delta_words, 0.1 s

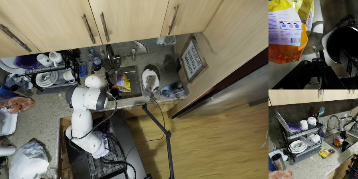R -226 1262 528, 21 98 -8, -5 -7 -100, 35. Camera 1464, 0 93 37, 100 0 0

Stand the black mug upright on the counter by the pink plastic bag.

R right 6 down 30 tipaway 0 open 1
